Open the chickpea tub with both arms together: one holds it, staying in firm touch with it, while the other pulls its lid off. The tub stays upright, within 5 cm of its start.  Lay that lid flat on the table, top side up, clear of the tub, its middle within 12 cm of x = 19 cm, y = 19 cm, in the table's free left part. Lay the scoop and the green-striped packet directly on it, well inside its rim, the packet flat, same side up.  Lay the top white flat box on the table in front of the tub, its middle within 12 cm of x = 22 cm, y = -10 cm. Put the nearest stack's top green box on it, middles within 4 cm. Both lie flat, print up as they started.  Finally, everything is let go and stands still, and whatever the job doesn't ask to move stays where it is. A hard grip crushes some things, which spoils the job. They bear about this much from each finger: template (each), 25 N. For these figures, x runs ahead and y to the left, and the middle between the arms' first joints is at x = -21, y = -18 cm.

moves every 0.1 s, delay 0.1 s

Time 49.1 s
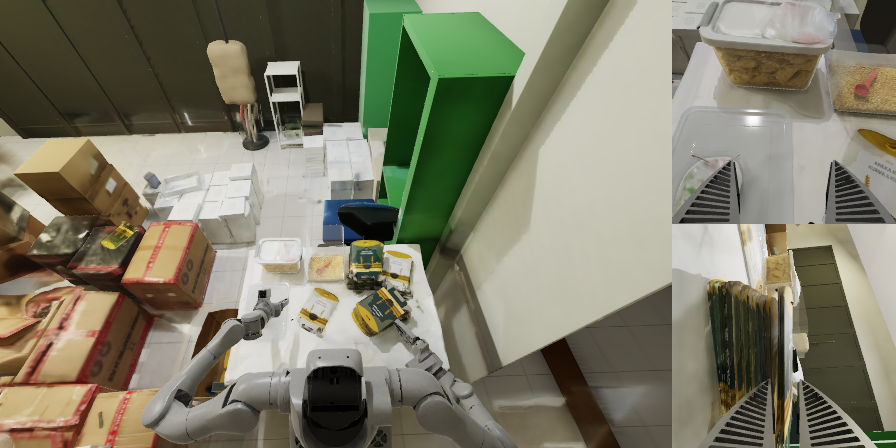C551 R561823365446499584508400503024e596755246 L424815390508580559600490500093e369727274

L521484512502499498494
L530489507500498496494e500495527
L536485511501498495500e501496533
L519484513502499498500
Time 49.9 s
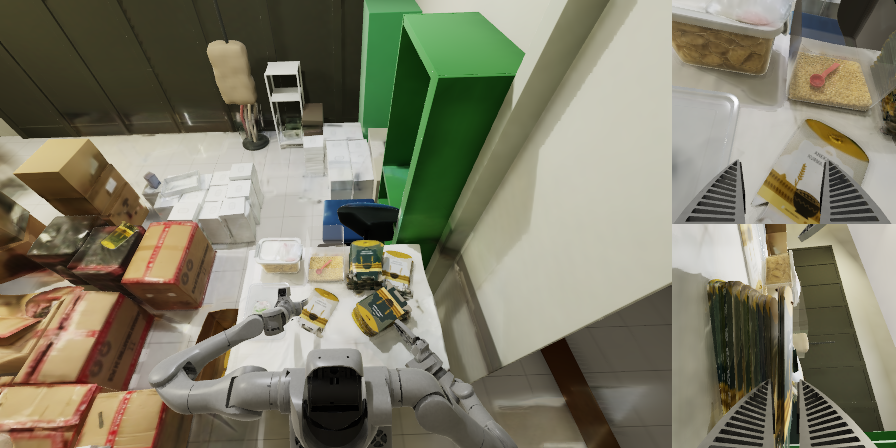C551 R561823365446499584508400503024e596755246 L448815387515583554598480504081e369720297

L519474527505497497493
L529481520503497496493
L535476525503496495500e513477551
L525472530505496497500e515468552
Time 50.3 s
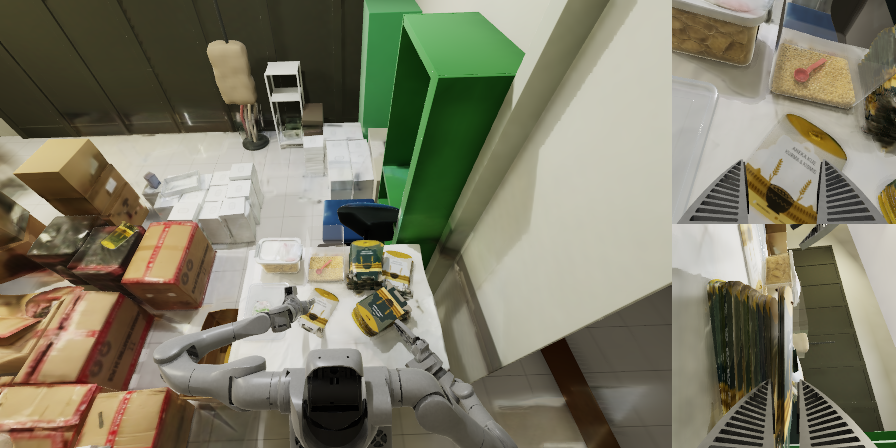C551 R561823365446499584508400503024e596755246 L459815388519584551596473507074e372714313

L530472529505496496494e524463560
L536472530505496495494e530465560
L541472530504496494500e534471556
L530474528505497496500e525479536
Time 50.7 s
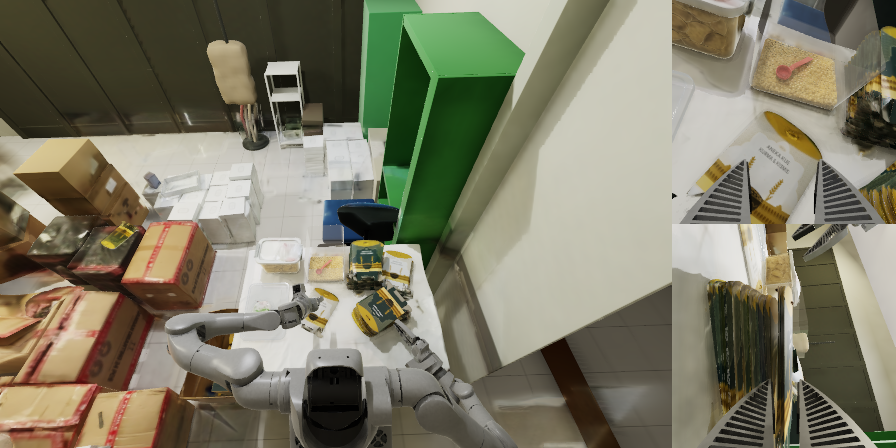C551 R561823365446499584508400503024e596755246 L471812392522583551594468512068e379707330

L529483518503498496493
L532493509499498495493
L538494507499498494500
L525496505500498495500
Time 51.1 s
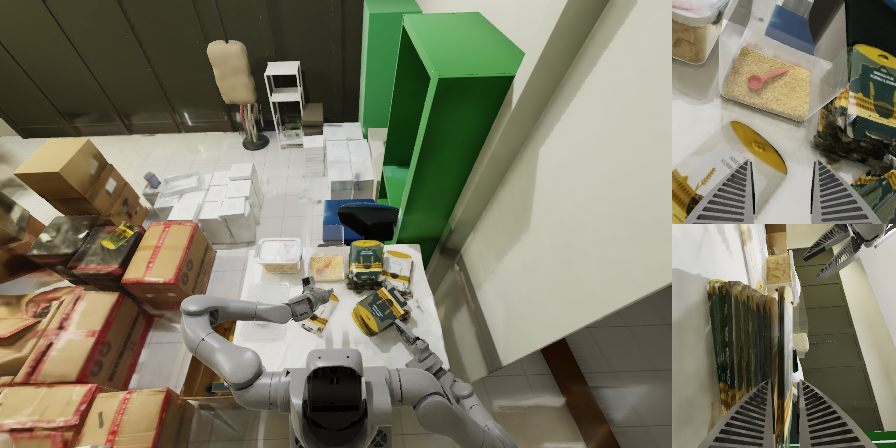C551 R561823365446499584508400503024e596755246 L482808396525581553592463514061e387704340

L526498504499498495494
L532497506498497494494e526495521
L539497505498497494500e532494524
L526493508500498496500
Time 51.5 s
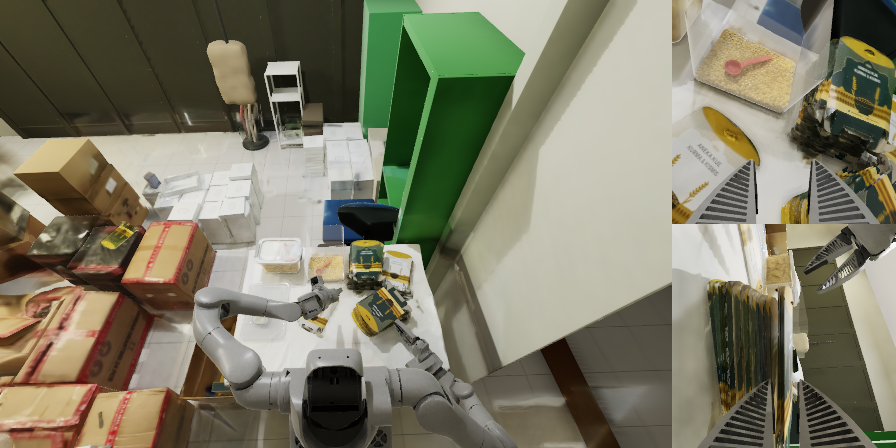C551 R561823365446499584508400503024e596755246 L493809396529581551589457518055e395705347

L527493507500499495494
L532495507499498494493e525497514
L538497505498497494500e531497516
L525494507500498496500
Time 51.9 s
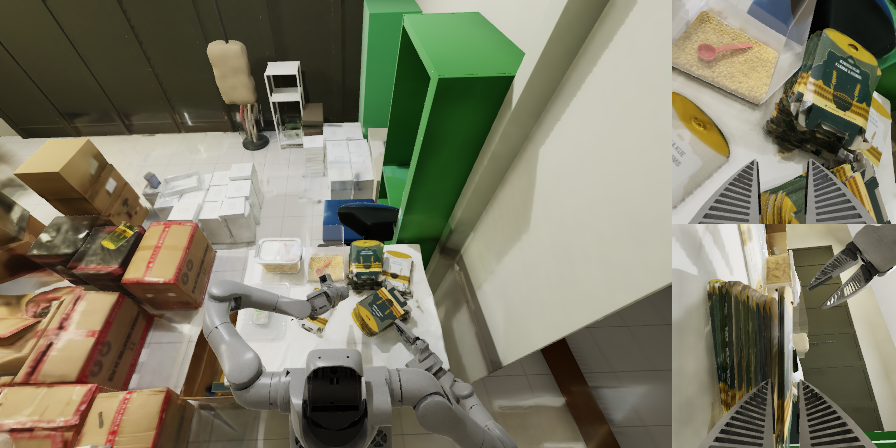C551 R561823365446499584508400503024e596755246 L507808397534580549585451522048e405704353

L526493507500498496494
L531497506499497495494e525499510
L539497505498497493500e530499511
L525496505500498496500
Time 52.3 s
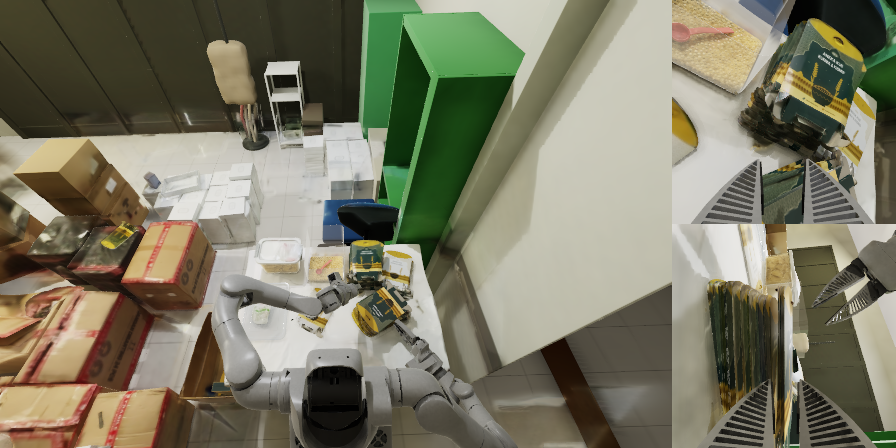C551 R561823365446499584508400503024e596755246 L517807398537579548581447525042e413705357

L526494507500498496500
L532496506499498494500
L538498505498497493500e526503505
L522500502498498496500e521496504
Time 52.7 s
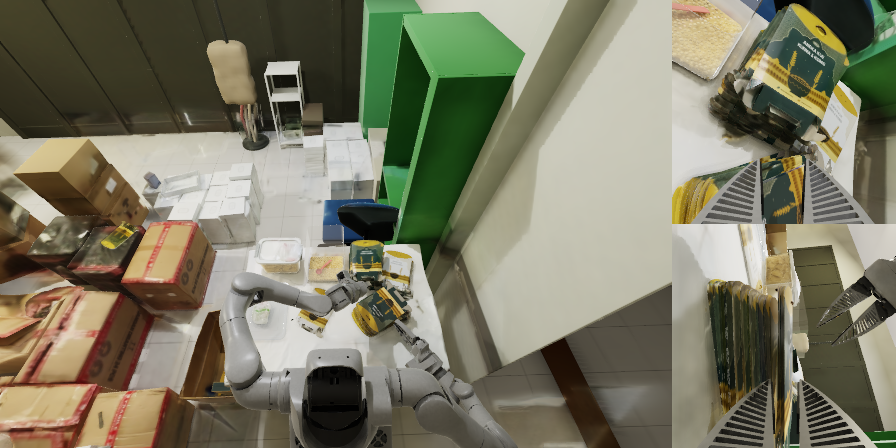C551 R561823365446499584508400503024e596755246 L530806399541577548577442528042e421706359

L521503505500499498500
L521509507500498498500
L520511503500498497500
L514511502500499498491
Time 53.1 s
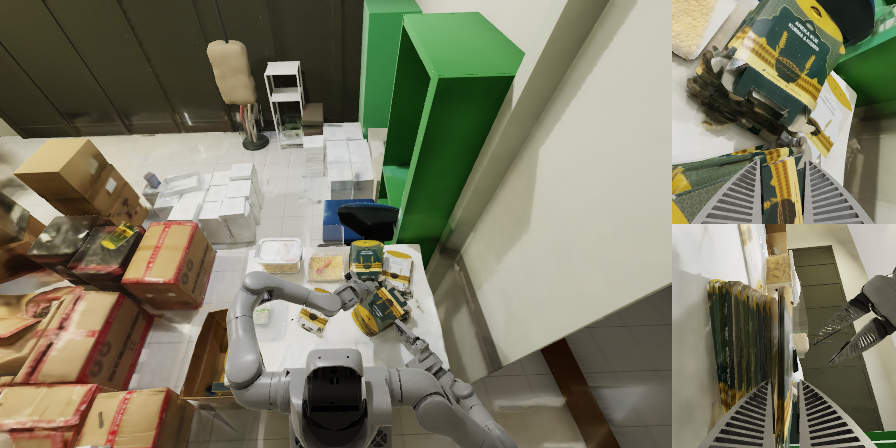C551 R561823365446499584508400503024e596755246 L539810400544577547574439530042e430708360

L509512503500499499491
L507511503
L506510501
L504507501
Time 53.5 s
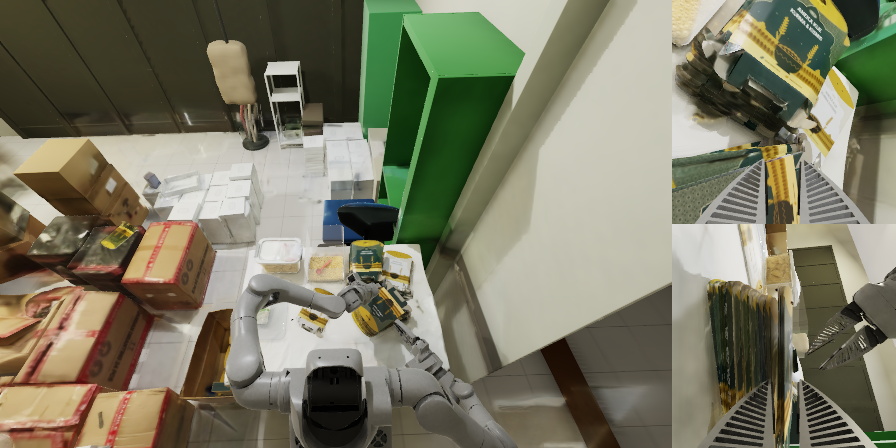C551 R561823365446499584508400503024e596755246 L542814400544577547573439531032e433712360

L503505502
L502504503
L502504502
L502503502
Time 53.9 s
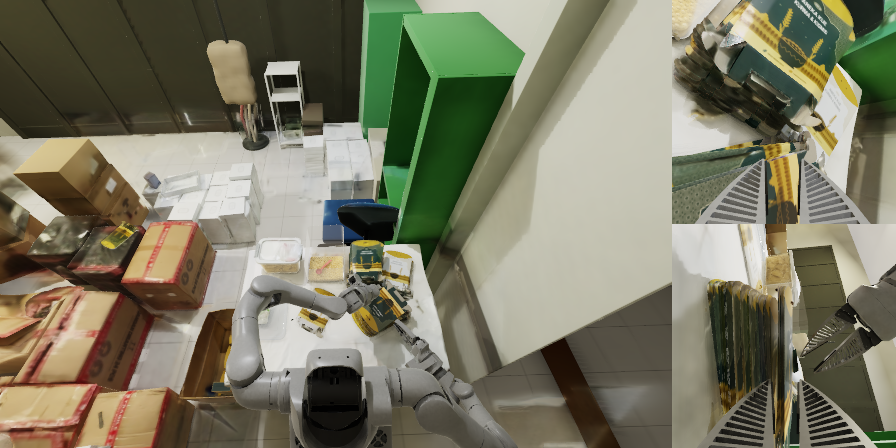C551 R561823365446499584508400503024e596755246 L543817400544577547573439531032e434713360

L501503503
L501504504
L501503503
L501500503
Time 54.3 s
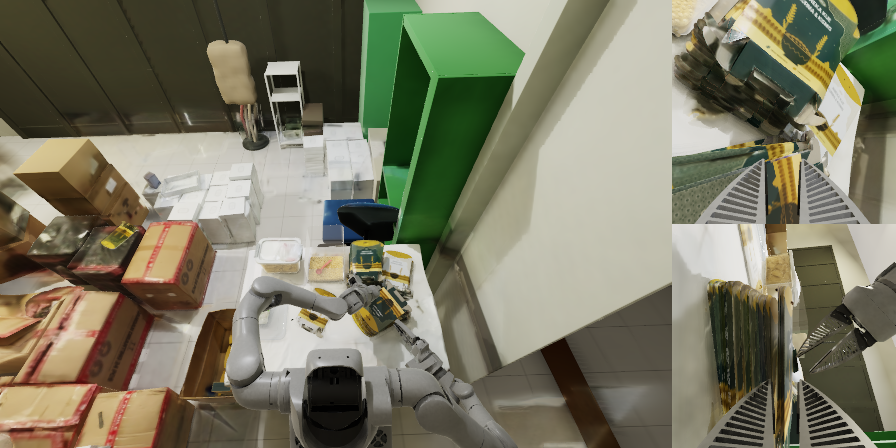C551 R561823365446499584508400503024e596755246 L543819400544577547573439532032e435714360

L501498503
L501498503
L501498503
L501498503
L500499502
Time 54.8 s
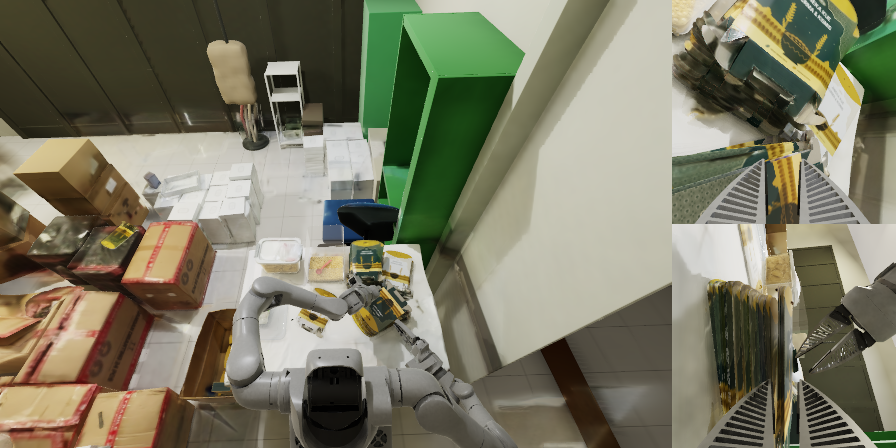C551 R561823365446499584508400503024e596755246 L543819400544577547573439531032e435715360

hold
hold
L500501501
L500502501
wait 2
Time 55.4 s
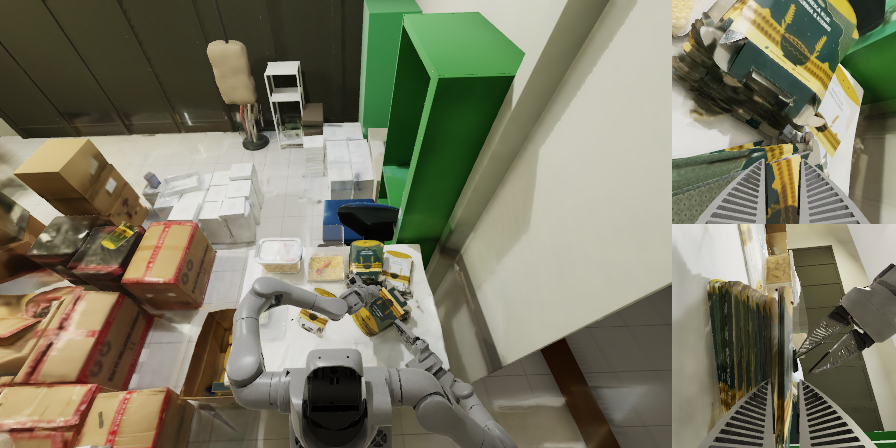C551 R561823365446499584508400503024e596755246 L543819401544576548573439531032e435715360

hold
hold
L500501500
L500503500
L500502500
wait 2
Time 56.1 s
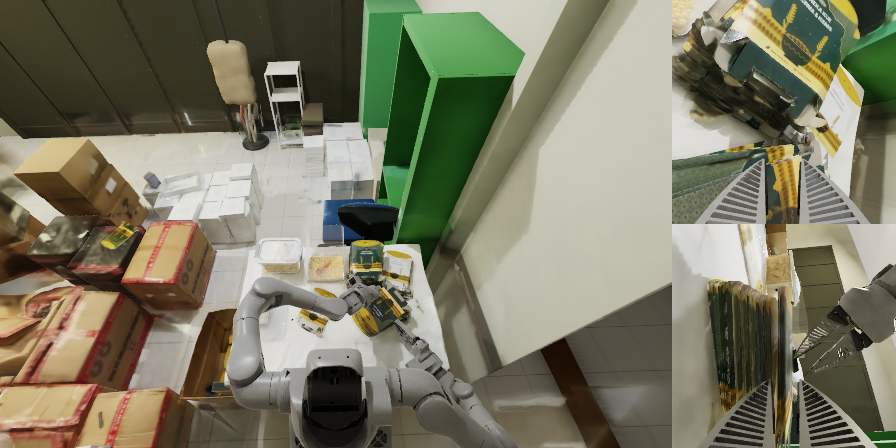C551 R561823365446499584508400503024e596755246 L543820401544576548573439531032e435715360

hold
L500502500
L500503500
L500503499
L499502499
L499502499
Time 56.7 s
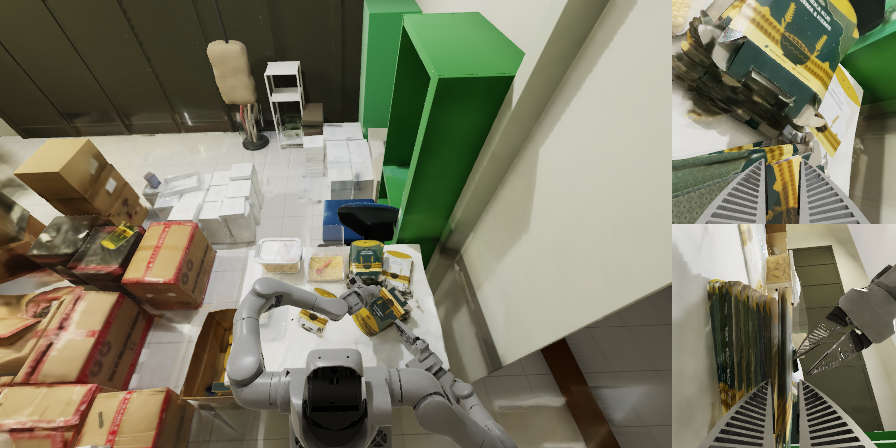C551 R561823365446499584508400503024e596755246 L543820401544576548573438530032e435716360

L499502499
L499502499
L499502499
L499502499
L499501499
L499496499
L499490499
L497489502
L496489508
L493495512
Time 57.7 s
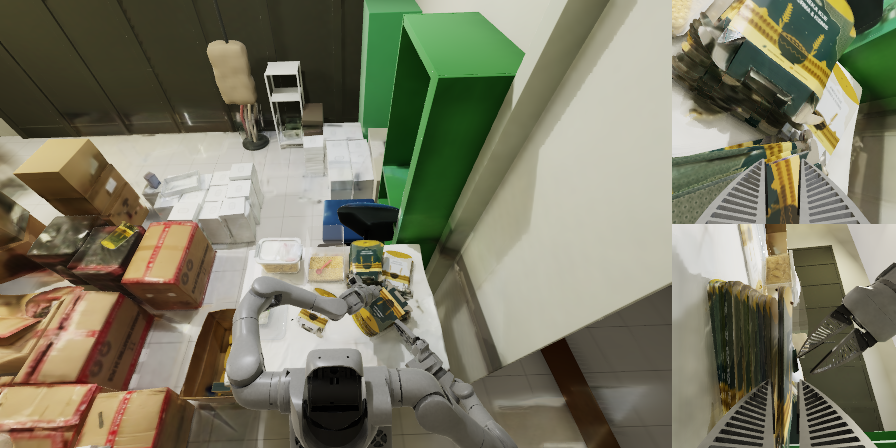C551 R561823365446499584508400503024e596755246 L543818401544576547573439530032e434714360

L492499513
L494502511
L497502507
L499503503
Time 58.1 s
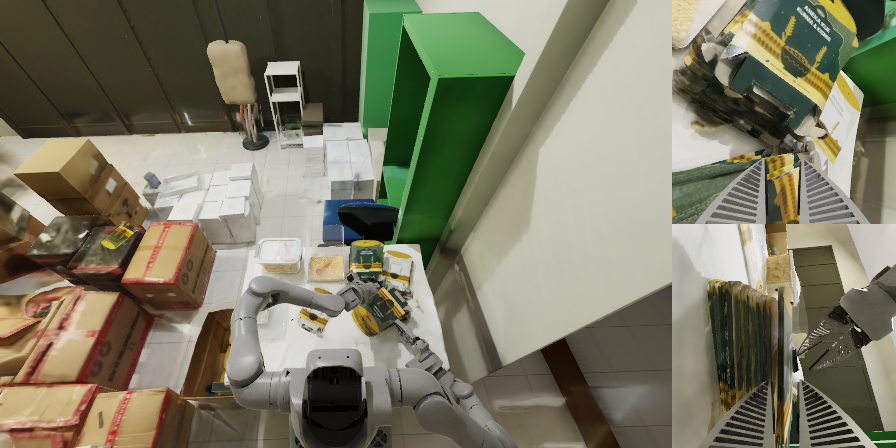C551 R561823365446499584508400503024e596755246 L541818404544576548573439530032e432714360

L499504501
L500503500
L500503500
hold
